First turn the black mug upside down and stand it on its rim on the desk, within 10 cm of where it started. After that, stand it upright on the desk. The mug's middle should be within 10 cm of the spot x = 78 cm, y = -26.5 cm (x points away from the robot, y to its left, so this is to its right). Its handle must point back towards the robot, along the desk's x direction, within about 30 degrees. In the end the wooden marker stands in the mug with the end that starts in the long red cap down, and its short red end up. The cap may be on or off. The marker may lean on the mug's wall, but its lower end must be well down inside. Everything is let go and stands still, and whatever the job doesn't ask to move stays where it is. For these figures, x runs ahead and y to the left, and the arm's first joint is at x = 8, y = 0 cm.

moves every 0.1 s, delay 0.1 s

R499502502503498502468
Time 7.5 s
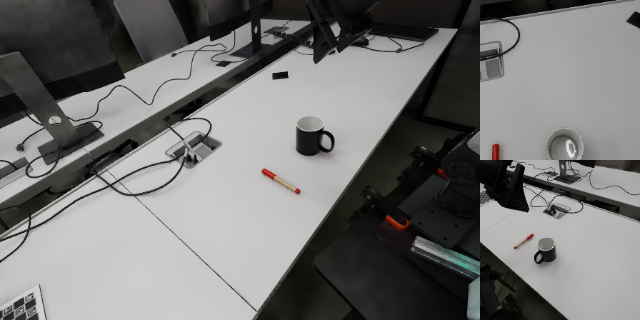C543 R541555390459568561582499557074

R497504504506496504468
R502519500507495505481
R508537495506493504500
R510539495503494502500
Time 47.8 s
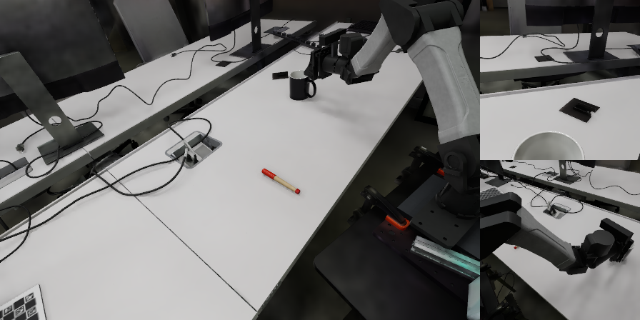C543 R552603480450512586586496550043

R502551486486501498500
R502542488487501498500
R502538488488501497500
R502538488488500497500
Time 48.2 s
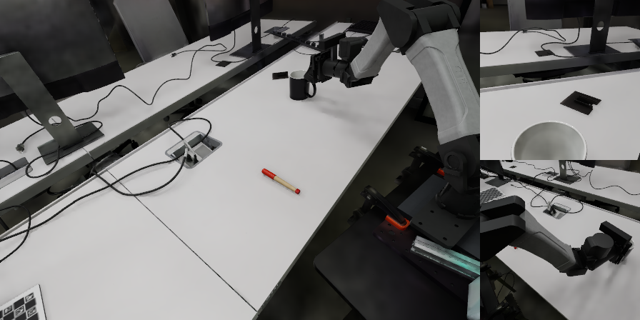C543 R552607480450513586586498550043

R502537488488500498500
R502537488488500498500
R502537488488500498500
R502538488488500497500
R506531481490500498500
R510524474491499498500
R512528460485498498500
R511513457484497498500
R508492464487496499500
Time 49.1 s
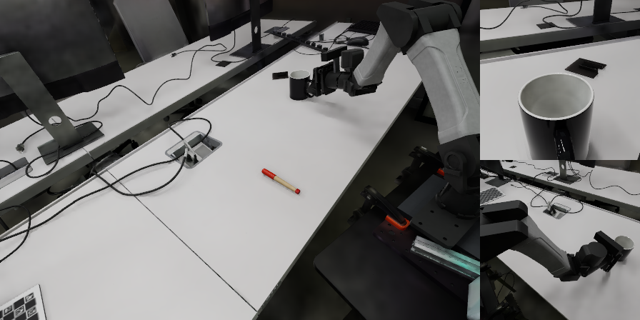C543 R555621470451527583586504550043

R505457463489495500500
R505434459491494500500
R500432456492495499500
R495442457494495498500
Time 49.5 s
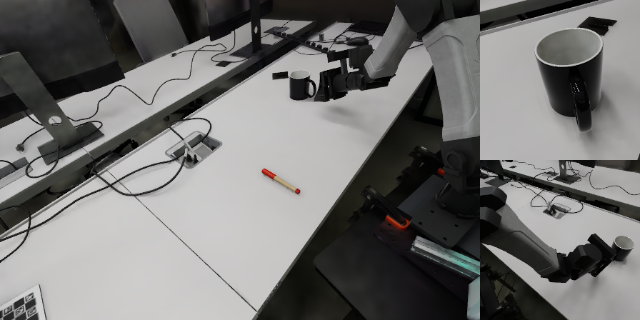C543 R558614454449542575585514551043

R492461456493495497500
R488479450491495496500
R484485447490495495500
R480482448493495495500
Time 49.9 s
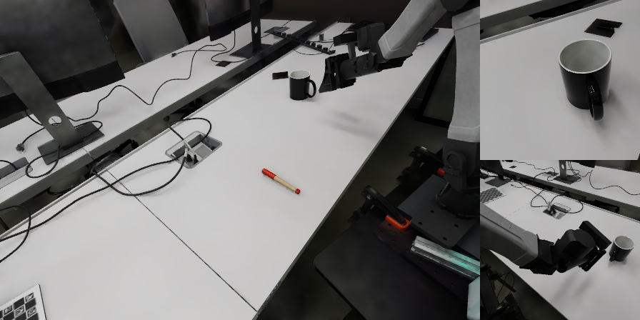C543 R558607444448548570584516551043

R481478452496496494500
R484478455498498494500
R485480456498499494500
R491484469499500495500
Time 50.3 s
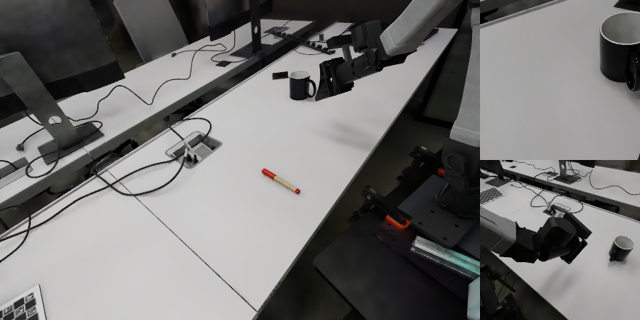C543 R550604427446556562582518555043

R491487469499500495500
R490489466499501496500
R487489457498501495500
R489487468499501497500
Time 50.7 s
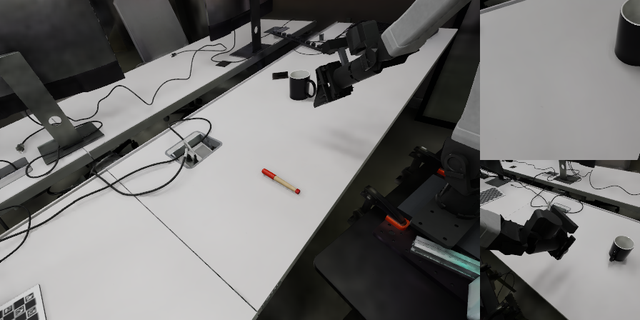C543 R546605416448562559582516556043

R489487471500501497500
R490490469500502496500
R489493459499502495500
R490492467500502497500
